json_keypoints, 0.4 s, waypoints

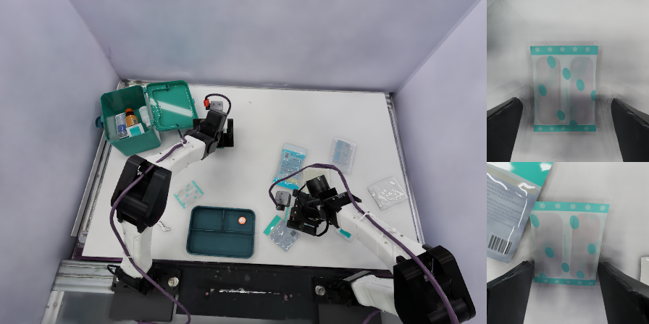R 217 -182 17, 6 36 -93, 98 -20 -2, 62. L 501 141 24, 66 4 -75, 6 -100 -1, 87. Camera 49 10 866, 39 2 -92, 5 -100 0
{"right": {"points": [210.4, -224.6, 128.9, 177.0, -173.2, 17.9, 257.4, -189.9, 16.4]}, "left": {"points": [421.8, 135.6, 113.3, 504.4, 87.2, 23.1, 498.2, 194.5, 23.9]}}

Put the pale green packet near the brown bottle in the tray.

{"right": {"points": [210.7, -226.2, 127.0, 180.1, -175.6, 15.6, 255.8, -191.0, 14.6]}, "left": {"points": [418.6, 136.4, 105.2, 499.6, 94.4, 14.3, 495.0, 188.0, 15.1]}}
